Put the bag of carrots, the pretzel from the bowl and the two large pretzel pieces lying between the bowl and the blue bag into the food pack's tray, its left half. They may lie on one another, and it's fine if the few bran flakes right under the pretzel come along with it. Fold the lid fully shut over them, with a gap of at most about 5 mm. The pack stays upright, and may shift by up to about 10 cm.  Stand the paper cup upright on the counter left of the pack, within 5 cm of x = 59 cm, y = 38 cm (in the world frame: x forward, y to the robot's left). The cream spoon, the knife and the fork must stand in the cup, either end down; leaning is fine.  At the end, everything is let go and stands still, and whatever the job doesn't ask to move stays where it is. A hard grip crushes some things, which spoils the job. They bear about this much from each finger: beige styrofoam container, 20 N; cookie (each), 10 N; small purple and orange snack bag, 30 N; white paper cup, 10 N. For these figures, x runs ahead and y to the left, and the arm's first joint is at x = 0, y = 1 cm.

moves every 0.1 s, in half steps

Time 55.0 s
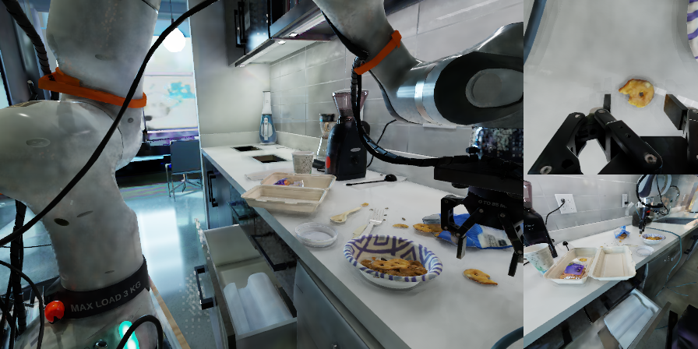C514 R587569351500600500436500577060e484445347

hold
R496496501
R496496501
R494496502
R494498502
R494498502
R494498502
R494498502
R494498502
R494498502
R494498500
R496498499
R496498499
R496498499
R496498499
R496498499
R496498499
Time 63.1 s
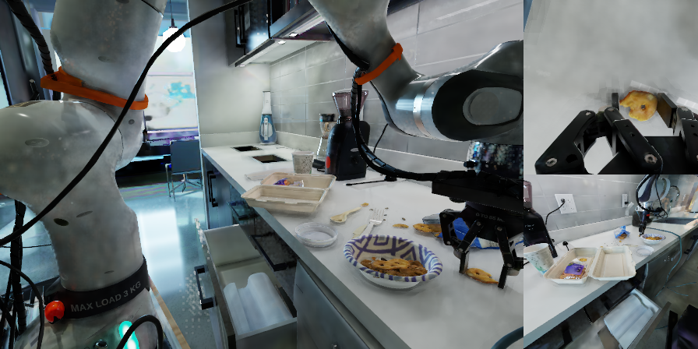C514 R586575351500600500437500577044e486446347

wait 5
R498482501
R500464500
R500434500
R503406501
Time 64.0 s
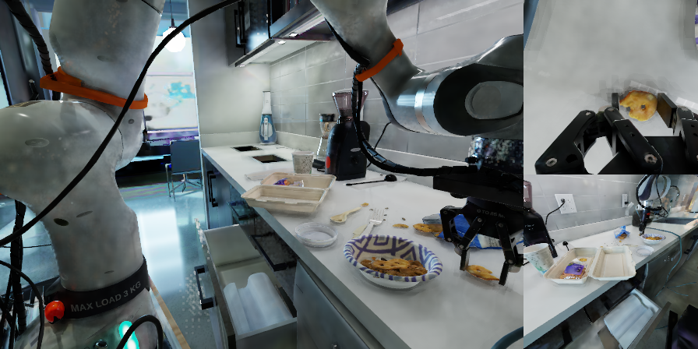C514 R586571350499600500437499577044e485445347

R503418501
R500440500
R498470501
R497488499
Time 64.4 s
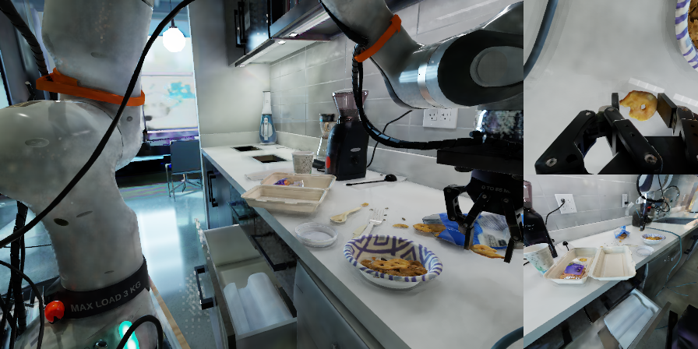C514 R587563350499600500437499577044e481443347

R497494499
R499494498
R500494500
R500494500
R500494500
R500494500
R500496500
hold
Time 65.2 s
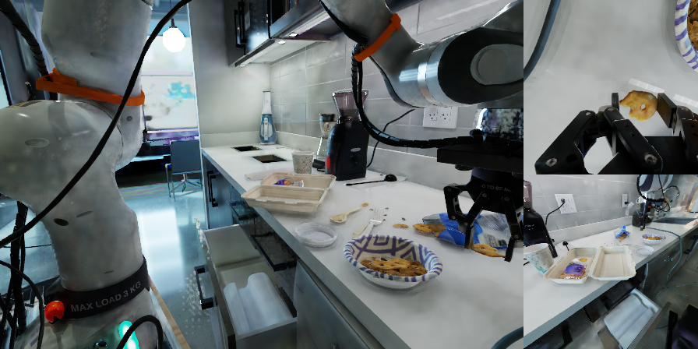C514 R587563350499600500437500577044e481443347

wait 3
R492480520500494500500
R484458539500488500500
R474452566500484500500
R467456583500482500500
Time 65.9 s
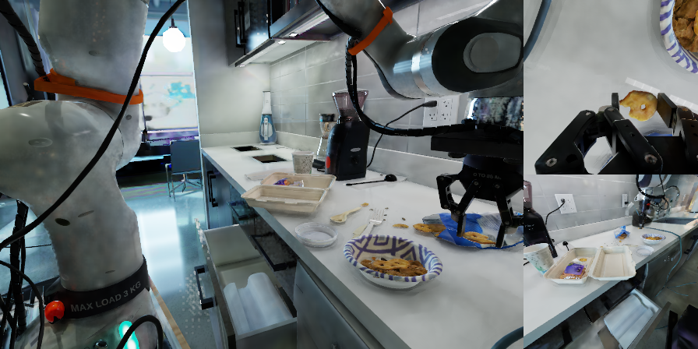C514 R585558356499600499433500574044e478441348

R464470580500482500500
R460488581500484500500
R458500580500484500500
R459504573500486500500
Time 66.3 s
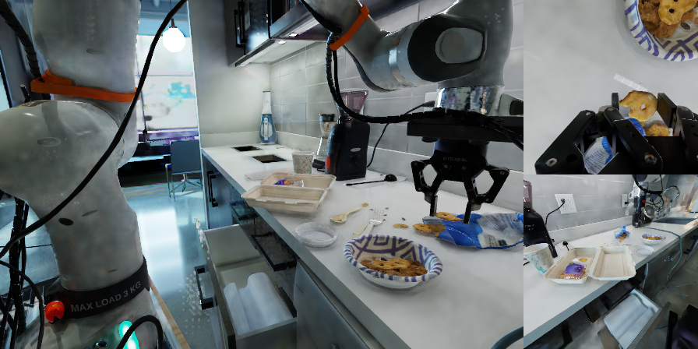C514 R581555368499600499427500568044e475439351

R461504577500486500500
R459502579501486497500
R464502574501488497500
R463502578501486497500
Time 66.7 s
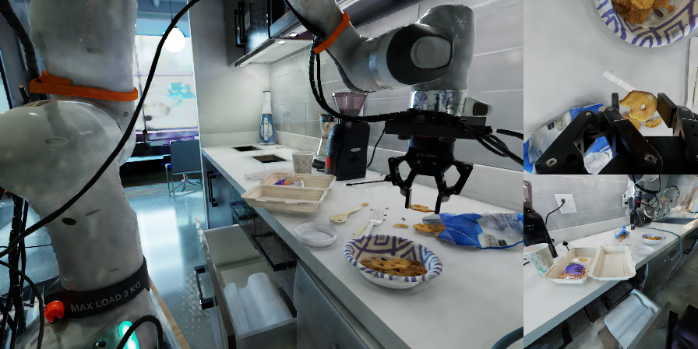C514 R575555380498600499422499562044e473438353

R464502580501486497500
R468502574501486496500
R468504579501486496500
R466504581501486496500
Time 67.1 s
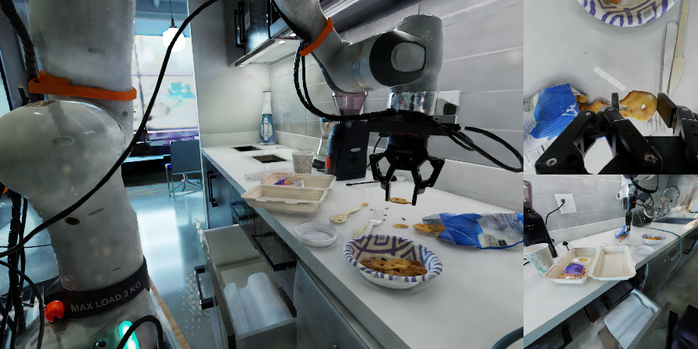C514 R570555392498600499417499556044e471438355

R469504576502488495500
R468504581502486495500
R469502582502486495500
R473502575502486495500
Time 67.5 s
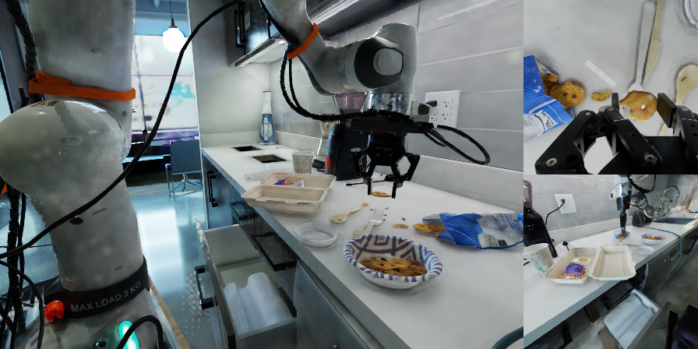C514 R565555404498600498413499550044e470438358

R472504579502486495500
R471504584503486497500
R477504580503488497500
R476504584503486497500
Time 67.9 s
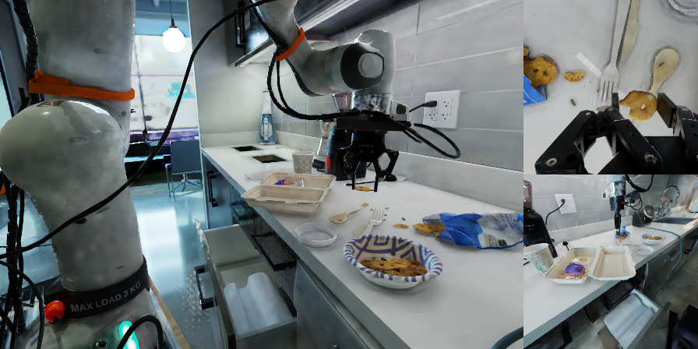C514 R559555415498600498410499543044e469438360

R478504590503486497500
R482506584503486497500
R484508590503486497500
R484510594501486497500
